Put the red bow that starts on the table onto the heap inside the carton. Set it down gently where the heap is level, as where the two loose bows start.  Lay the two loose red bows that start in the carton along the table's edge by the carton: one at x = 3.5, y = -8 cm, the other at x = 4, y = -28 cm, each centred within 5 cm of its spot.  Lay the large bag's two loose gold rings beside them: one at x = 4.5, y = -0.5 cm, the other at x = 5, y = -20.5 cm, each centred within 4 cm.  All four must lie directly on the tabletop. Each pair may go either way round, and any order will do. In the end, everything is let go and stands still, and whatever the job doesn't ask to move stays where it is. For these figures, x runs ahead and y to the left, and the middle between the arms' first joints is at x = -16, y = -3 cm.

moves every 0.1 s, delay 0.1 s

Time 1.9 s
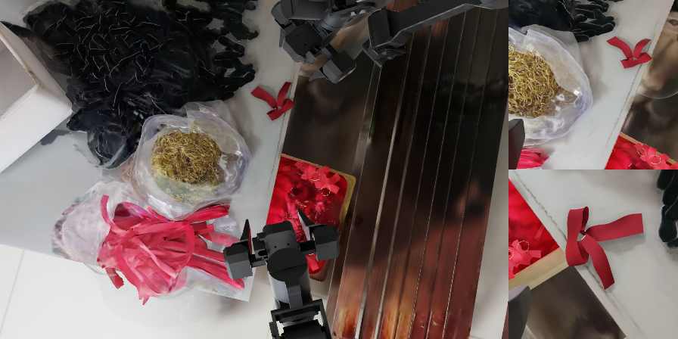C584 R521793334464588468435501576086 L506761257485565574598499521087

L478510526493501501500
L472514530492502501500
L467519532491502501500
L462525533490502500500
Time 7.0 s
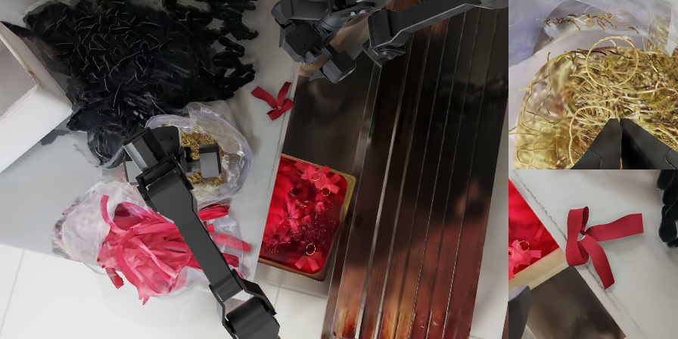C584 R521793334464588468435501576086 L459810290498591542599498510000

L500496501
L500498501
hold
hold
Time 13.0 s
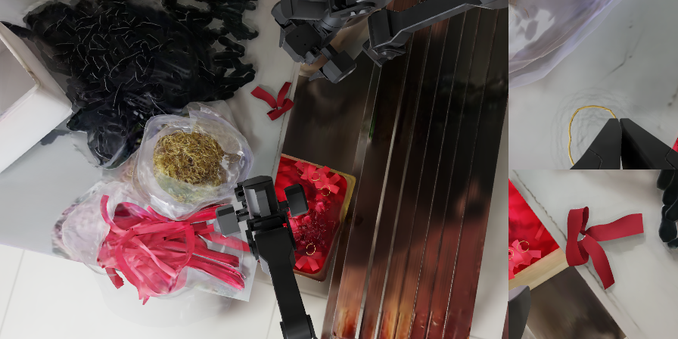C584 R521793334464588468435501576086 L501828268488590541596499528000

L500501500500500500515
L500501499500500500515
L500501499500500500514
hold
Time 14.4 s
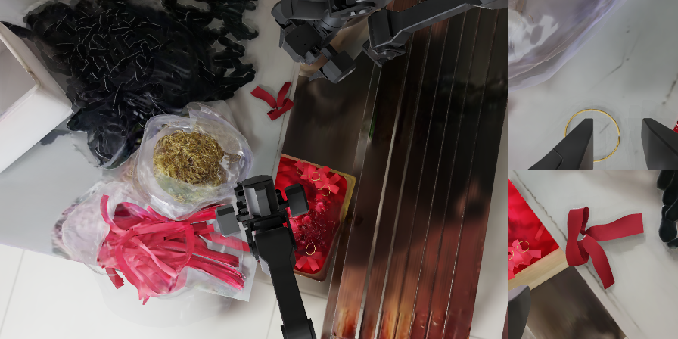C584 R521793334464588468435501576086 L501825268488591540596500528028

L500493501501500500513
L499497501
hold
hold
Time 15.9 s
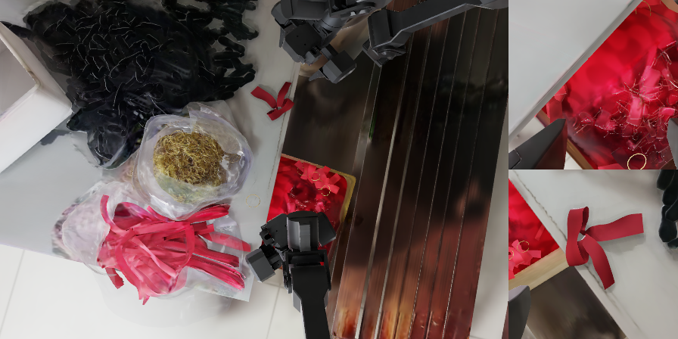C584 R521793334464588468435501576086 L514827247481592534586499551047

hold
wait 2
L501502500500499499500
L504507501499497498500
L508513502498494497500
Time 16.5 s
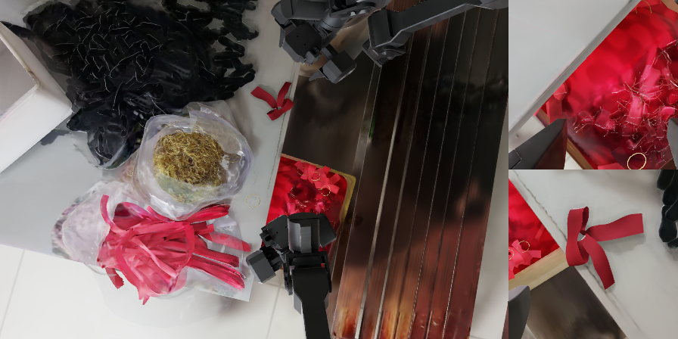C584 R521793334464588468435501576086 L514827247481592534586499551047

L513520504498491496500
L516526504498489496500
L519531502497487495500
L521535499496485495500
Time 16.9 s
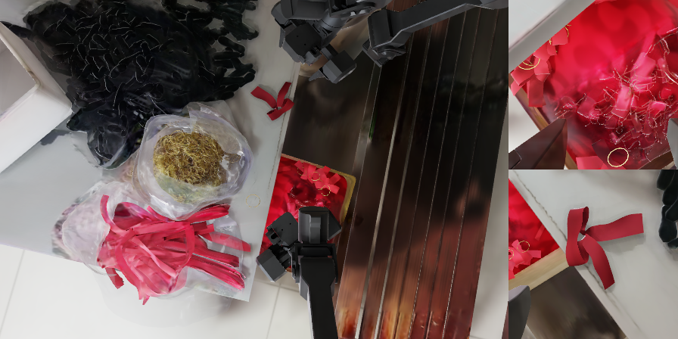C584 R521793334464588468435501576086 L520836248481594528578497562047

L523538497496483496500
L523540495497482497500
L522542491497482498500
L521541489497482498500
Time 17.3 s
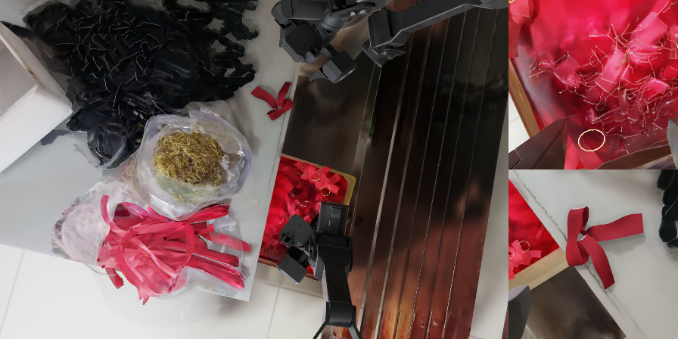C584 R521793334464588468435501576086 L529852246480596519562498579047

L520539486497483499500
L518537484498484500500
L514534484498485501500
L511530485499487502500
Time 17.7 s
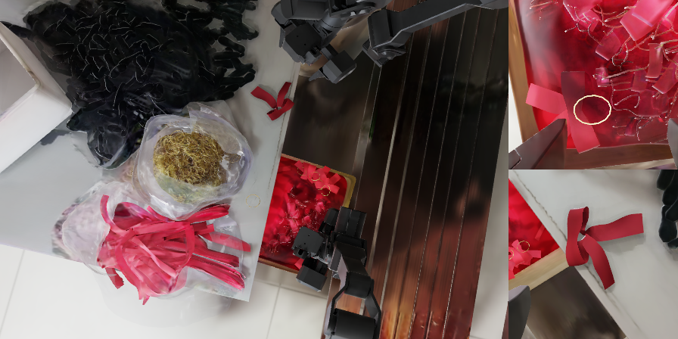C584 R521793334464588468435501576086 L536867240476597510542501591047

L508524487499489502500
L506518489500492501500
L503511494500495500500
L501504498
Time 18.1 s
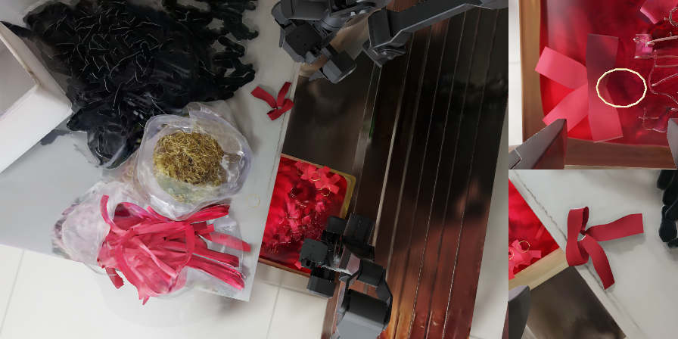C584 R521793334464588468435501576086 L539876235473596506529503596047

hold
hold
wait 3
L501505499500500500490
L503509497500498500490
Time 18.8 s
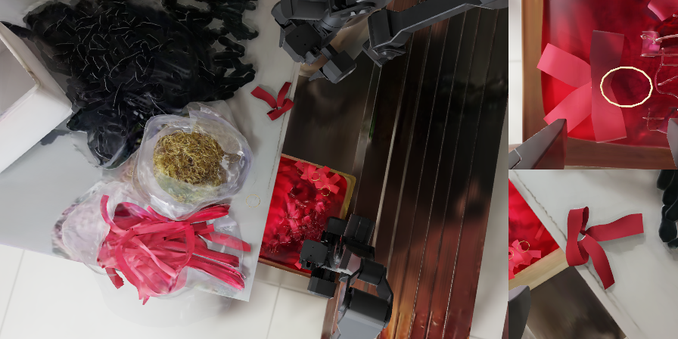C584 R521793334464588468435501576086 L539876234472596505528503596042

L503512498
L503512499
L501511499
L500510499
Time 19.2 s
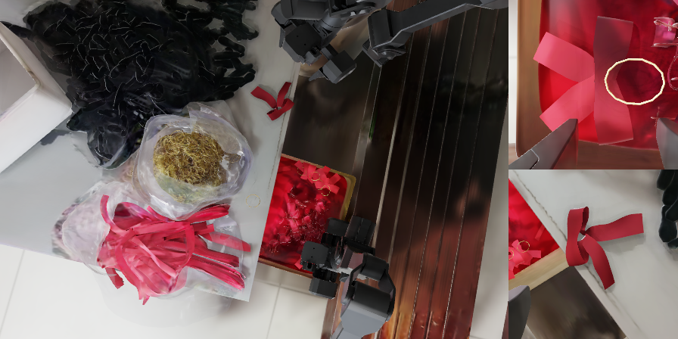C584 R521793334464588468435501576086 L540881233472596505526503596036

L500506500
L500506500
L500507500
L500507500
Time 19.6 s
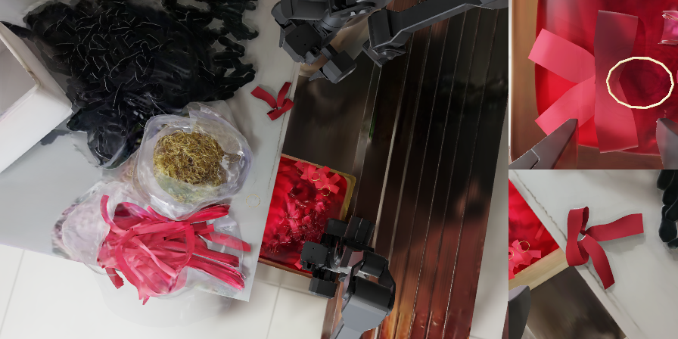C584 R521793334464588468435501576086 L540884233472596505527503596036

L500504500
hold
L500500499500499500464
L500500499500500500464
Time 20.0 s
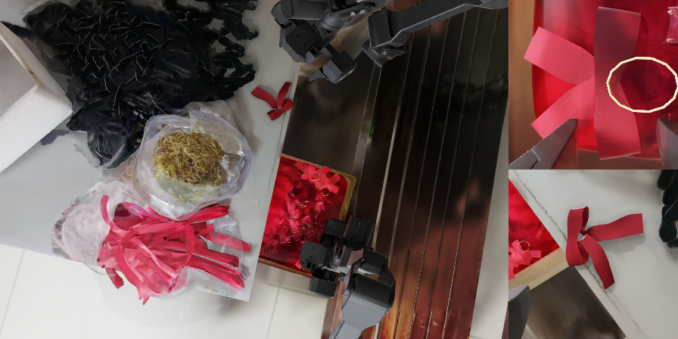C584 R521793334464588468435501576086 L540885233472596505526503596029

L500500499500500500479
L499500499500500500493
L500500500500500500493
L500500500500500500493
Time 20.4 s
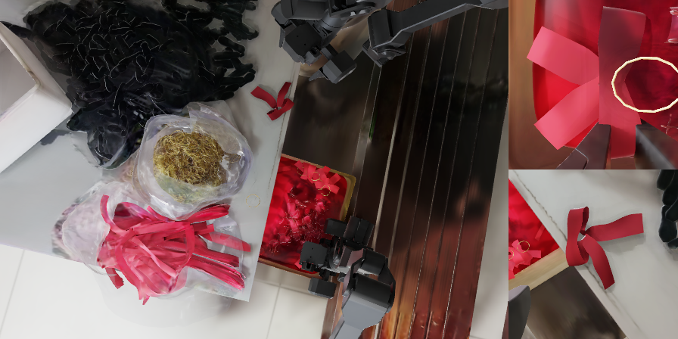C584 R521793334464588468435501576086 L540885233472596505526503596008

L502495499
L502491497
L503488496
L503486496
L504486497
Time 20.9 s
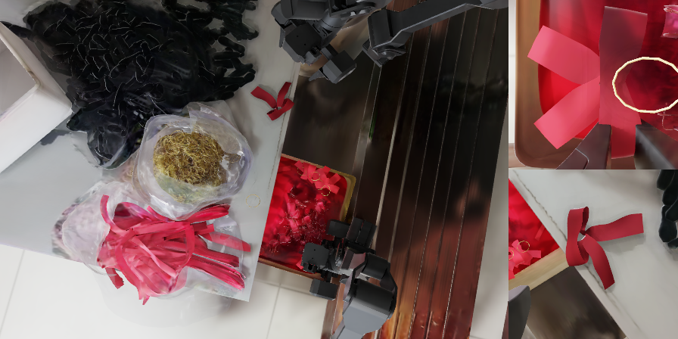C584 R521793334464588468435501576086 L541881233472596505527502596007

L502492498
L501497499
hold
hold
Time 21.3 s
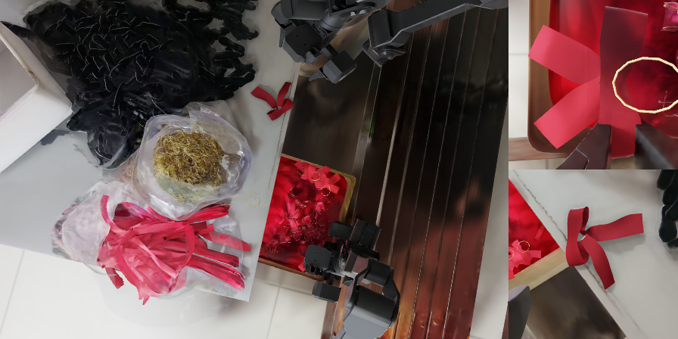C584 R521793334464588468435501576086 L541879232472596505527503596007

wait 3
L499497502
L498487508
L497473514499502500494
L495460519499503500494
L492450521500504500494
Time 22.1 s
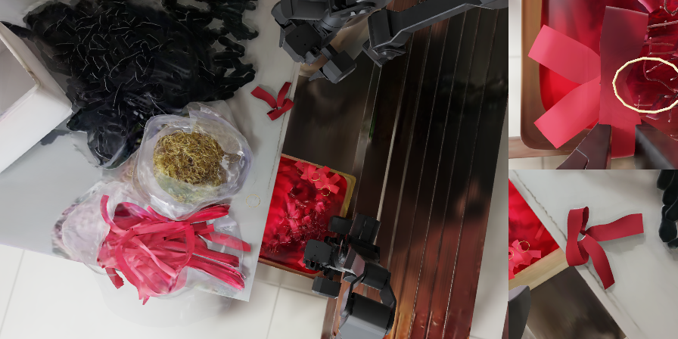C584 R521793334464588468435501576086 L541871236472596505528503596007

L489442519500504500494
L486437514500505500494
L484437508500505500494
L483441502500504500494
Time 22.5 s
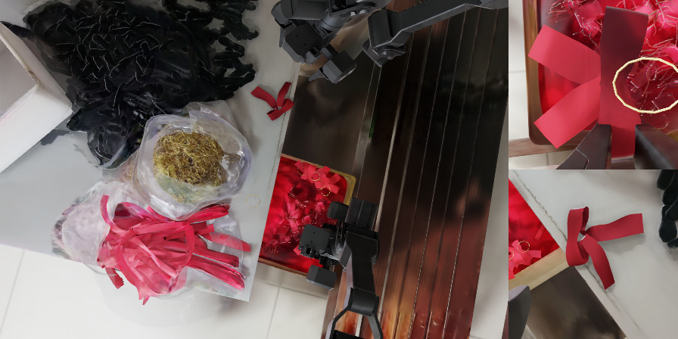C584 R521793334464588468435501576086 L536848243473596506533503594007

L485449499500503500494
L488460496
L493476496500502500494
L497490498
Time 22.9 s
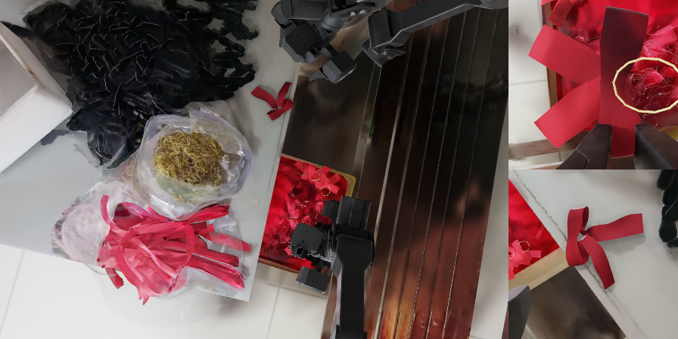C584 R521793334464588468435501576086 L531830242473596507537503593007

L499498500
hold
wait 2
L500499503
L499497510
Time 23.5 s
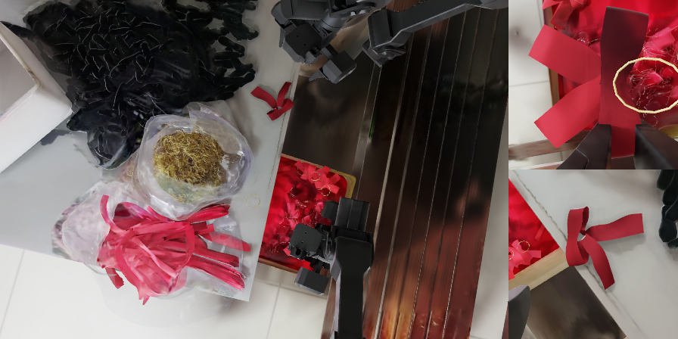C584 R521793334464588468435501576086 L530828242474596508538503593007

L497495520
L493493530
L490491536
L486491541
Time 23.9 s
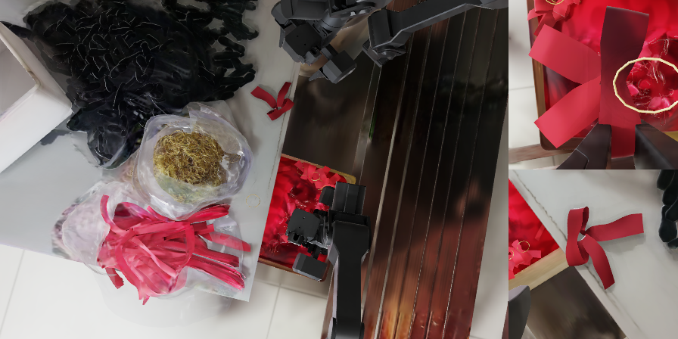C584 R521793334464588468435501576086 L529826251474596508538503593007

L483491543
L480492544
L478494542500501500494
L476495539
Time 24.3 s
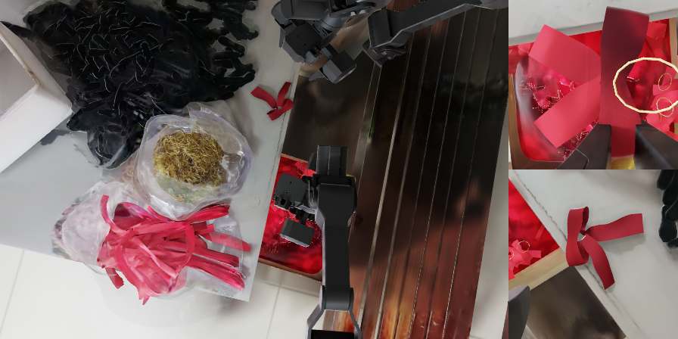C584 R521793334464588468435501576086 L522823269474596508538503593007

L475497534
L477498529500501500494
L480499523
L485500516
